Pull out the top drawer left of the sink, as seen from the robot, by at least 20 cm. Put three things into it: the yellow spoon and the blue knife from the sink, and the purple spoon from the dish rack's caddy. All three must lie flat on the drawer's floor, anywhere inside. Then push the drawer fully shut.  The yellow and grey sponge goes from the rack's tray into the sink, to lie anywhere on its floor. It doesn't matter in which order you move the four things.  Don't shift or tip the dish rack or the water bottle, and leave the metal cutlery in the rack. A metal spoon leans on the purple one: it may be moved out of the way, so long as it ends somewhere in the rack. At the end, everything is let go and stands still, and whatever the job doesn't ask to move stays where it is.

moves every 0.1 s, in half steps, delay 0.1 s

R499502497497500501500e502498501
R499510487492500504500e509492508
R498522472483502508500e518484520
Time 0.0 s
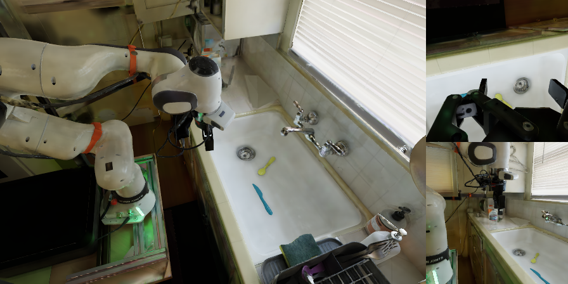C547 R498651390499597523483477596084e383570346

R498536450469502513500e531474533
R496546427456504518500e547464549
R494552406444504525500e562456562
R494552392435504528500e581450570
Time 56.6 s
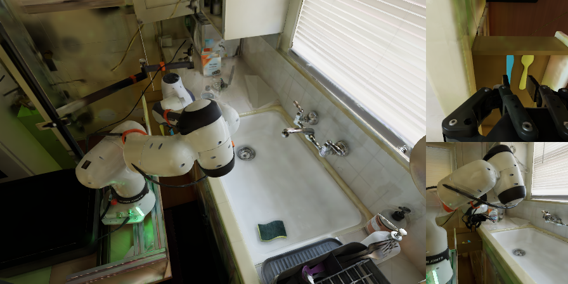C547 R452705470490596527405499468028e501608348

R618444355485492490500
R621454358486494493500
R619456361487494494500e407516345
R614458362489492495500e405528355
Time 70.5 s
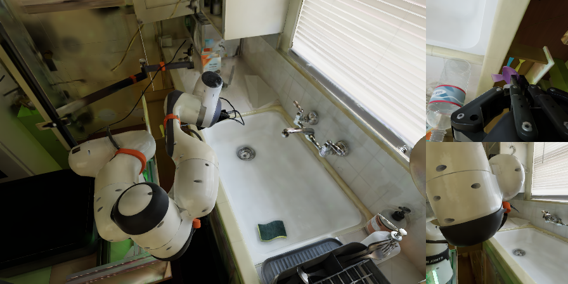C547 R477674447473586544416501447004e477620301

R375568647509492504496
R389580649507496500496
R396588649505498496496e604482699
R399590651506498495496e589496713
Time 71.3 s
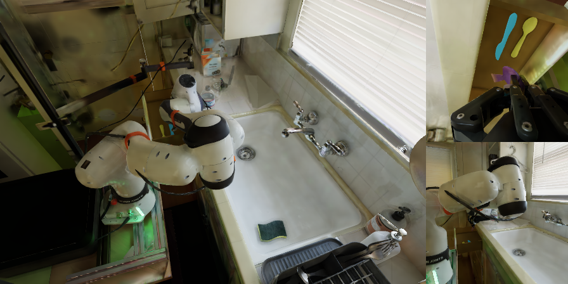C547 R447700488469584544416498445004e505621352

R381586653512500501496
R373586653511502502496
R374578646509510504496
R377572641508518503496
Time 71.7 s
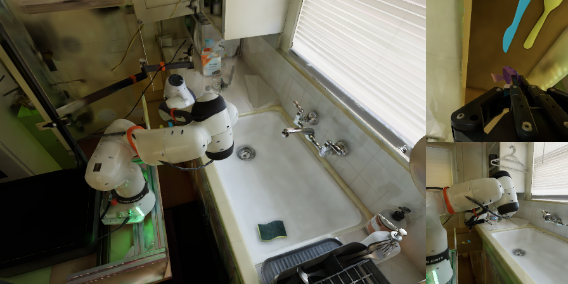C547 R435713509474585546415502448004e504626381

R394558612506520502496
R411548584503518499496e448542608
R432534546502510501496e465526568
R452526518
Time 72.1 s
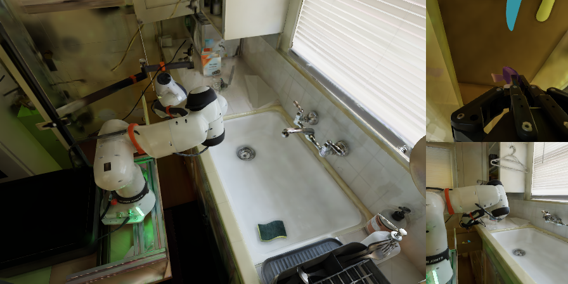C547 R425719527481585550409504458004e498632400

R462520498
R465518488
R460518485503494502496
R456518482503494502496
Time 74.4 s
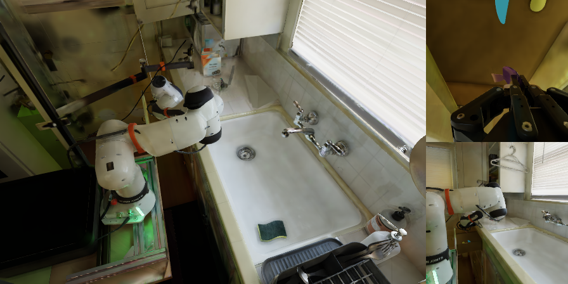C547 R419723529482583552408504461004e494635406

R475574536496514495496e452516564
R488576521496510495496
R501572503499506494496
R508570491
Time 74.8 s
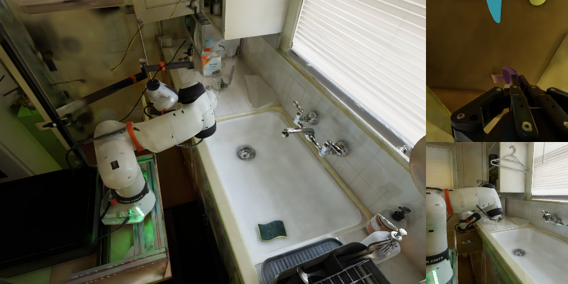C547 R415732533487584552406506467004e489637414

R510574485e488516514
R507578483498502499496e487516515
R503574485
R501566488498502496496
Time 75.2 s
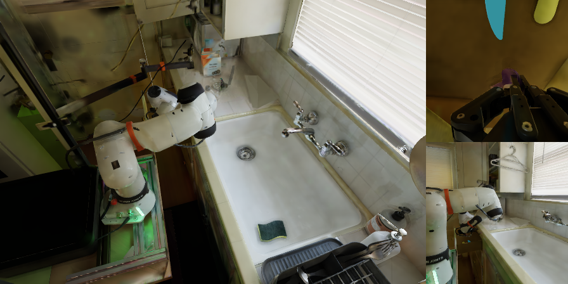C547 R417740531488584553406508468004e488638414

R496548495
R493534500e483508518
R492526502497502501531e483502518
R493522500498502499531
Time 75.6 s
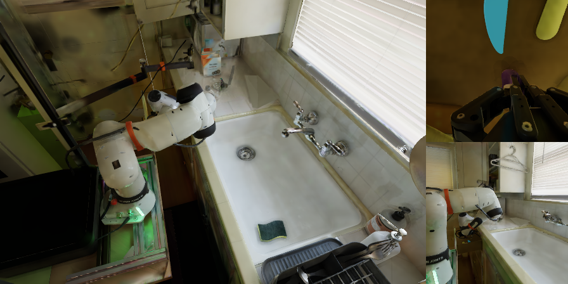C547 R418744530490584554406509468004e487638415

R496518499498500499530
R496512499498500499520
R503490485496500502511
R510470471493500507500e512454486
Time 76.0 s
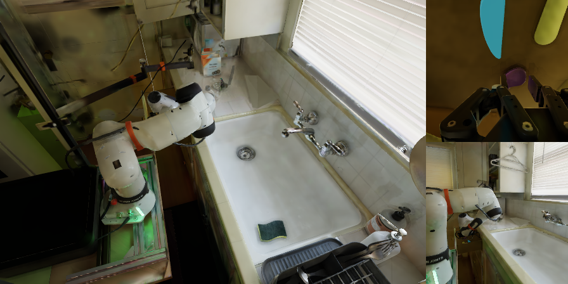C547 R417746529490584553406508468034e487638416

R519446448491500513500e528434463
R525426425489500517500
R528426417490498515500
R522432418491498513500
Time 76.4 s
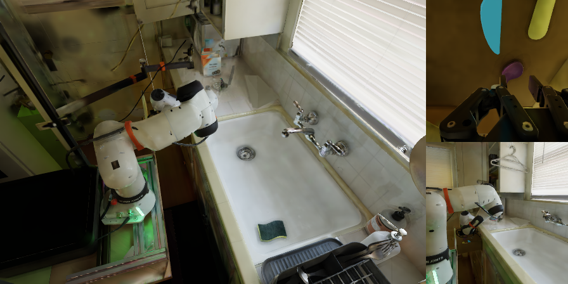C547 R419739526483584552405500469035e489634412

R511454437493498507500
R500472454493496503500
R491486470494496501500
R488490482494496501500
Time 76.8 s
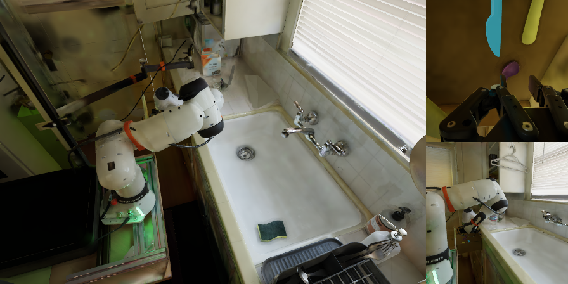C547 R422733519480584551405496470035e494627406

R492492487
R493492488
R497492491
R500494493
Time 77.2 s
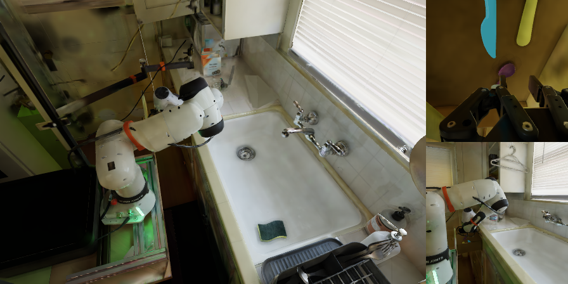C547 R421733517479584550405494469035e494626406

R503496495
R504500498
hold
hold
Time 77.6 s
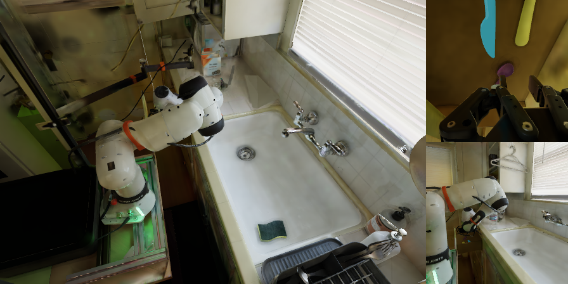C547 R421732517479585549405495468035e494625405

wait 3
R490492479503494499492
R482482456506488499492
R468462413512476501477
R459444380517466500484
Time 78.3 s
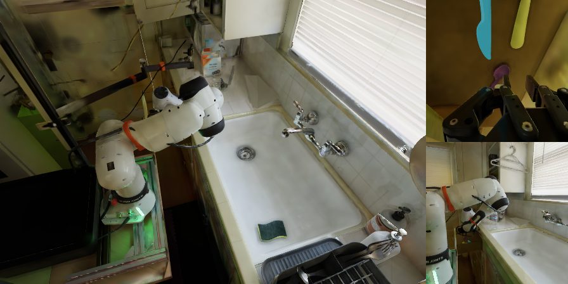C547 R419731513477584549407494465025e495624403

R448444356517466500475
R443448342514468500486e532456408
R430464343510476500490
R421476349506482499500
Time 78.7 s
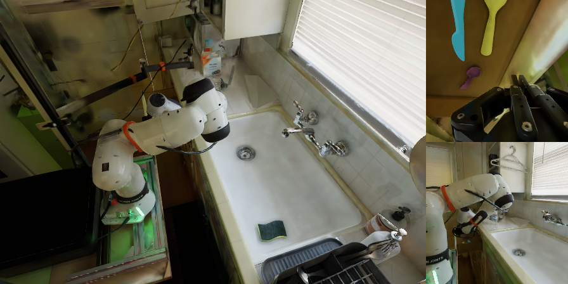C547 R411725493468581549414497449002e499620393

R429500369501488491500
R440518389498492482500
R478546427498494464500
R508566457497494452500
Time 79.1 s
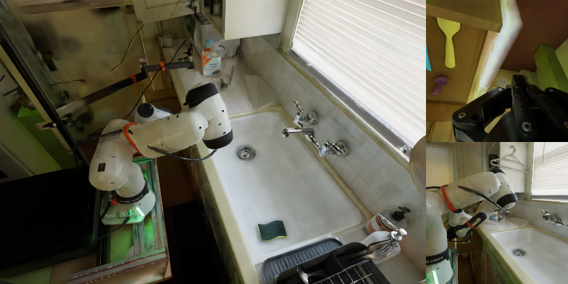C547 R400727472467583545419499442000e501619387

R534556492498494453500
R549540514501494460500
R562518530505494465500e467446538
R575506539505496467500
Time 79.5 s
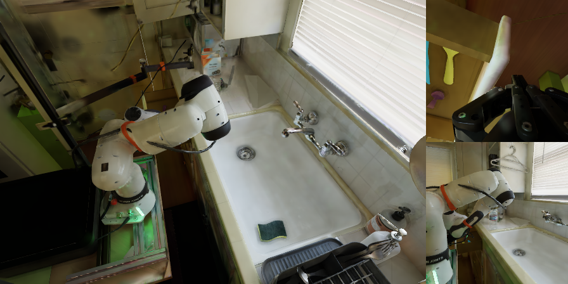C547 R402735466484590541422514438000e498616393

R597500547509496458500
R615496555513496446500
R643494566516496434500
R659488572519496426500
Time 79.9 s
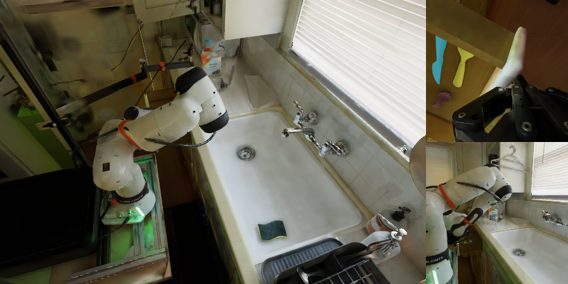C547 R412737469499591542429529436000e495609395

R664484578520496424500
R665480581523494424500
R661480583525494425500
R656478584525492425500e455478549
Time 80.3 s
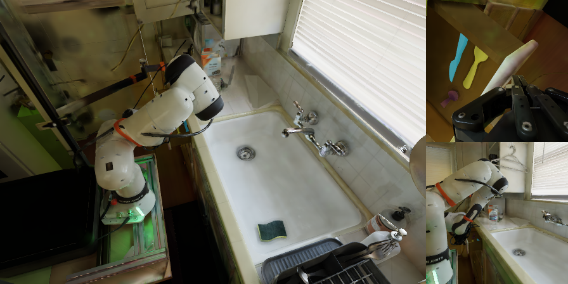C547 R433737475529583547445555437000e489602400

R633478579523492438500e465492541
R608480572518494452500
R579482561516494470500
R558484554512494482500
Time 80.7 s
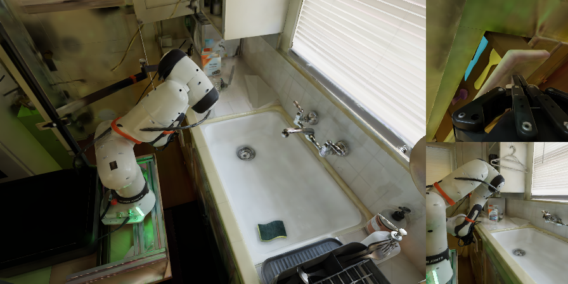C547 R451736481550569552466572439000e484600405

R543486547511496491500
R537488545509496494500
R528488541509496497500
R520490538509496497500
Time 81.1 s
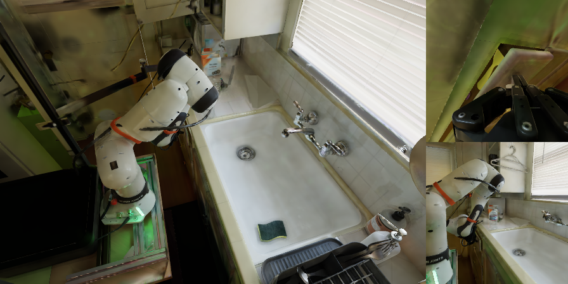C547 R457736483554565553470574440000e484600405

R514490533508494498500
R509492533508494498500
R507492532507494500500
R507492532507496500500
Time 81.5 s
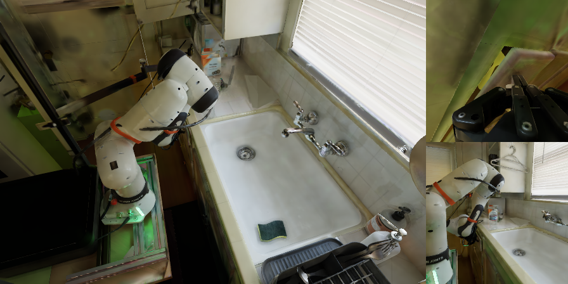C547 R458735484554564554471575440000e484600405

R508494527507496500500
R506496519
R507498512
R509498508
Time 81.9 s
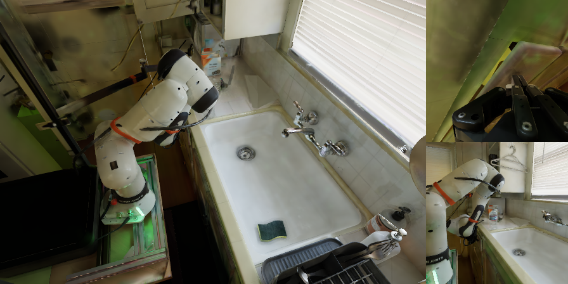C547 R458735487553563557472576441000e484600405

R509498508
R508498506
R508498506
R508498506
R508498506
R508498506
R508498506
R508498506
R508498506
R491498499
R473498494
R448498481498502503524
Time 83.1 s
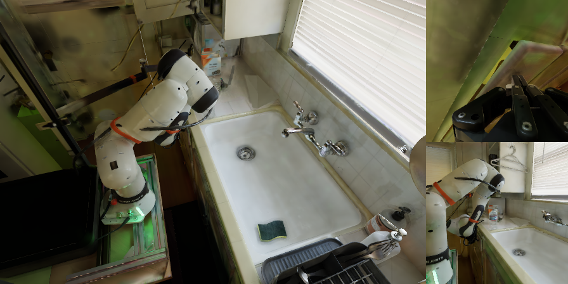C547 R458735487552563557472576441000e484600405

R424500470493500507524
R403502453484498516540
R391502440478494521540
R399504438478494521540
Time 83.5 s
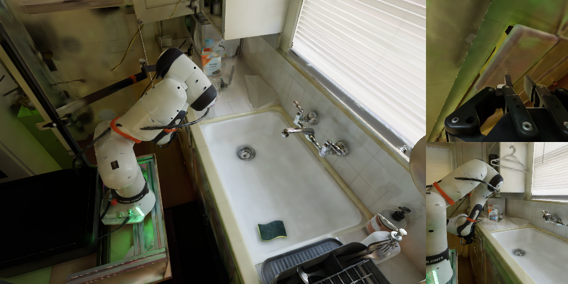C547 R451734486549566557471574440026e482599407

R417502441479494520540
R445502450484496513540
R463500458487498508535
R473500465489498505526
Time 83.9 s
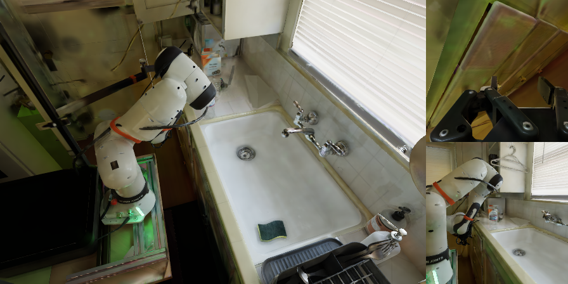C547 R442735483543573554467568435063e482598406

R475500469489498505516
R475500469491500506507
R475500469492500504500
R481498475493500503500
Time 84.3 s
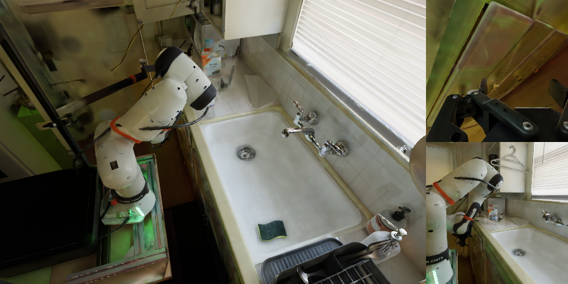C547 R441735481542574552467566433084e482598406

R487498484
R496498492
hold
hold
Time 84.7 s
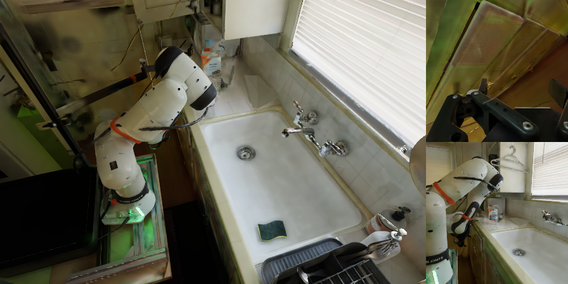C547 R438735478541576551466564431084e482597405

hold
hold
hold
hold
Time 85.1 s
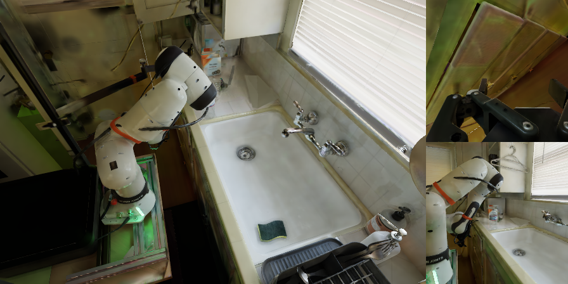C547 R439735478541576550466564431084e482597405

hold
hold
hold
hold
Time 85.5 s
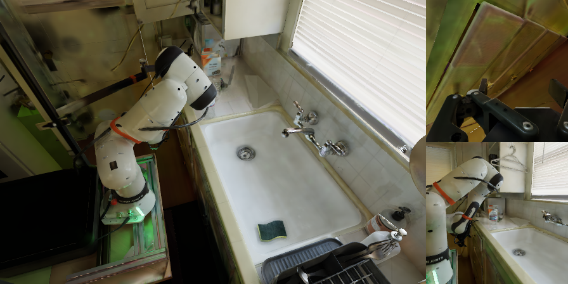C547 R439735478541576550466564431084e482597405

hold
hold
hold
hold
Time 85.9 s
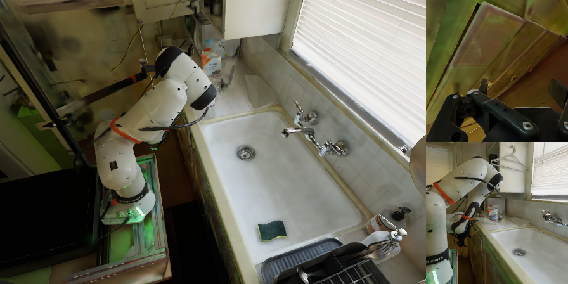C547 R439735478541576550466564431084e482597405

done
